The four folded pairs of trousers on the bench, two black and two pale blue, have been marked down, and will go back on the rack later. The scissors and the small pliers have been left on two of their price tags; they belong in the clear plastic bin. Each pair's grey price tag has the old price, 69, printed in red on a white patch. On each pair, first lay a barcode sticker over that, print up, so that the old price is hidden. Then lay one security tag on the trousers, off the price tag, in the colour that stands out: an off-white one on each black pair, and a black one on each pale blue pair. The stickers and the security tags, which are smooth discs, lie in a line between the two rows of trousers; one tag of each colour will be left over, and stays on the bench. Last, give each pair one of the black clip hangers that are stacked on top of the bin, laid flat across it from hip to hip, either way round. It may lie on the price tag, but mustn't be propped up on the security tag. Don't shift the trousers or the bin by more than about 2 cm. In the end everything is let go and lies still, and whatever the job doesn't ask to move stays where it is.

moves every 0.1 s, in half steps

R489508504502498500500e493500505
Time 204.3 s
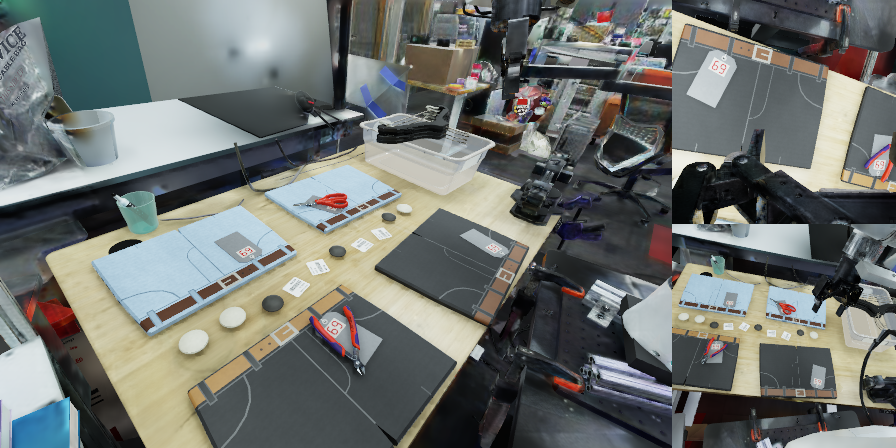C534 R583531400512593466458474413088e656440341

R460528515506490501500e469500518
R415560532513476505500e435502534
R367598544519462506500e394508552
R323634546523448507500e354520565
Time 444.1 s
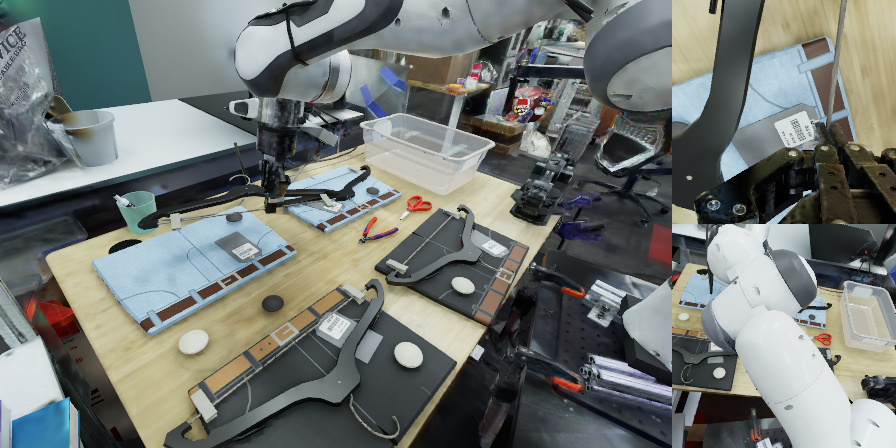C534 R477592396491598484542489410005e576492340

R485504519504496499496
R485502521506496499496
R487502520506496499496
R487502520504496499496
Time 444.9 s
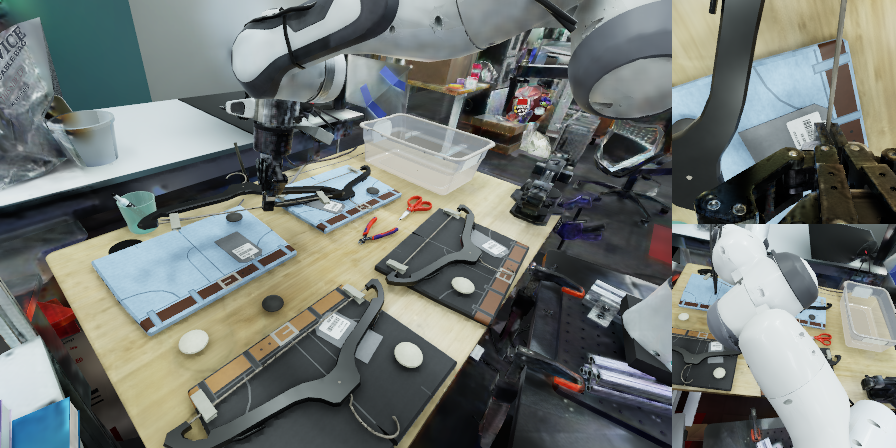C534 R475593399491599486545491411005e576494342

R499498496
R501498496
hold
hold
hold
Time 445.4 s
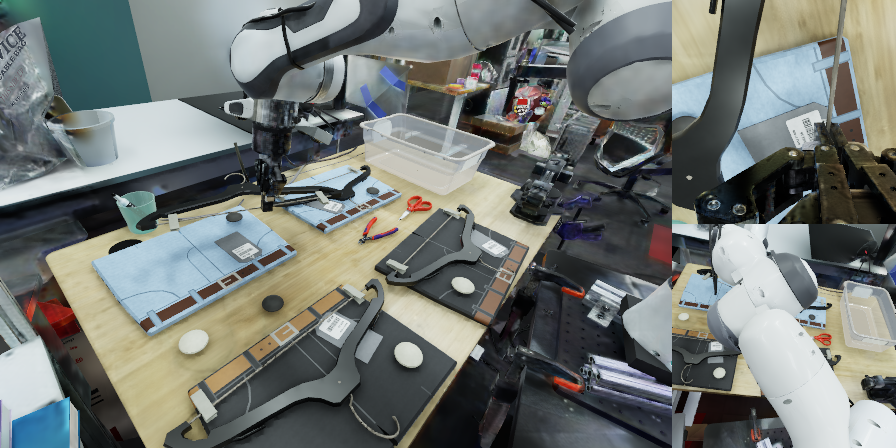C534 R475593398491599486545491411005e576495343

hold
hold
hold
hold
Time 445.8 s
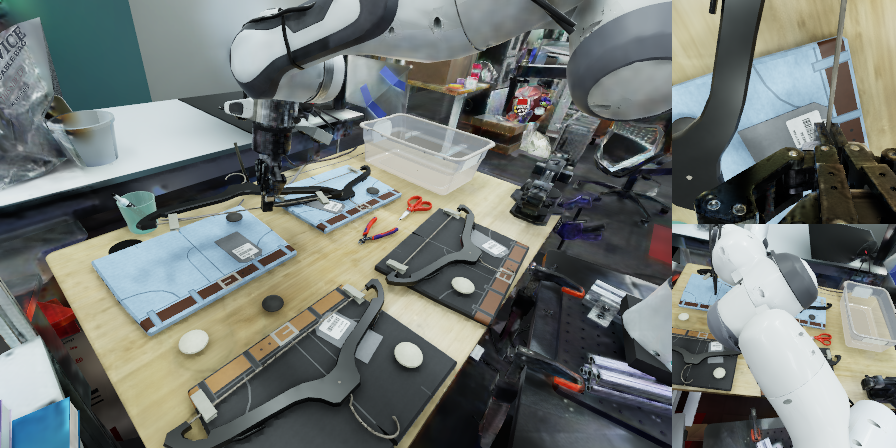C534 R475593398492599486544491411005e575495342

R485502476500486500496
R468506452502472500496
R450512431502458500496
R441522425502450500496
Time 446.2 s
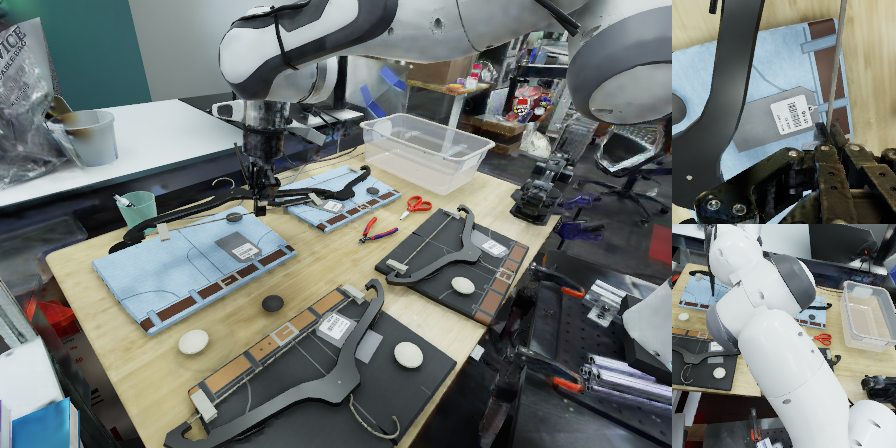C534 R472592393493599485551490415005e575496342

R441542433502450500496
R443560444502452502496
R460552470502464502496
R468560487502476502496
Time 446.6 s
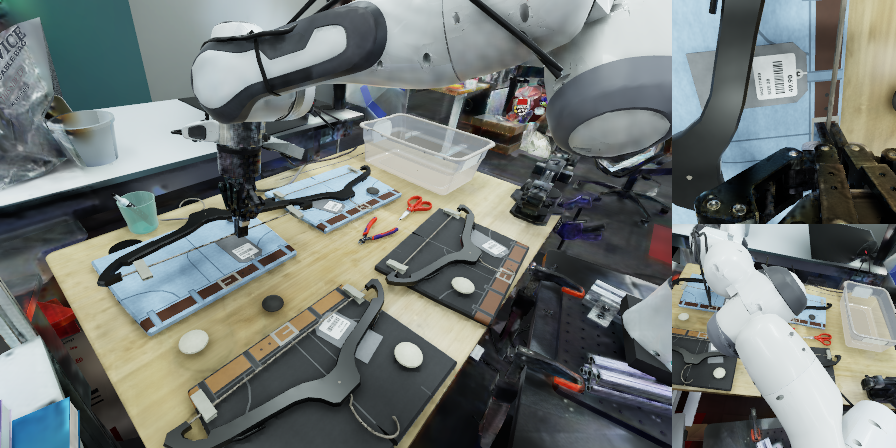C534 R465598381497599484567491427005e573504342

R475558494500484502496
R477556493500488502496
R481544494499490504496
R483540494499492504496
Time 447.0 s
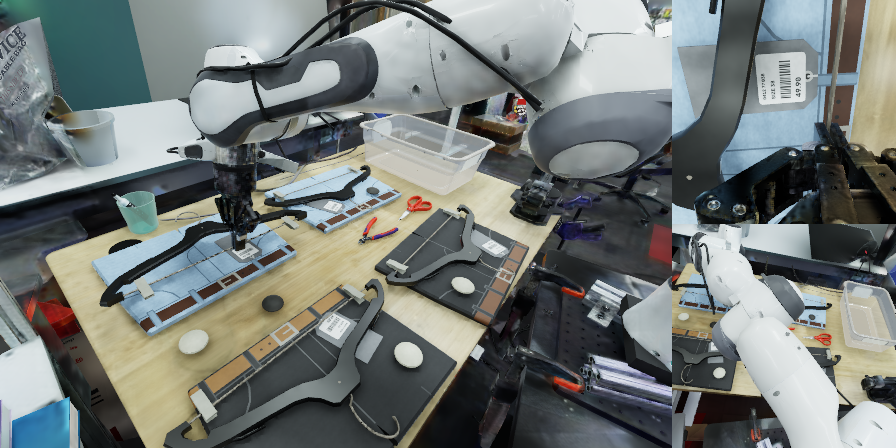C534 R464606380498599485570490430005e572511345

R484534496499494504496
R484532498499494506496
R484530500499496506496
R484530500499496506496
